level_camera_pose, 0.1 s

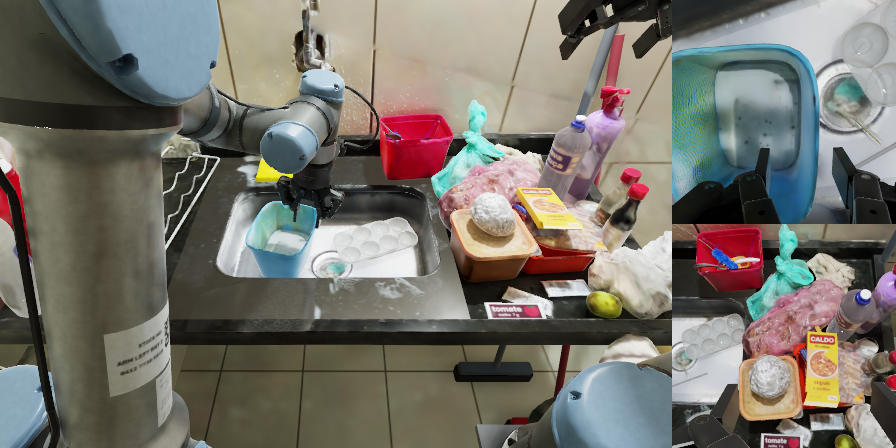R 331 198 528, -1 87 49, 100 0 1, 87. L -72 588 652, -15 99 4, 95 15 -26, 45. Camera 613, -1 68 73, 100 2 0
R583550382499587549600500501087 L482647413485599504595515474045

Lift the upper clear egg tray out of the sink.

L483639411487599509597514480045
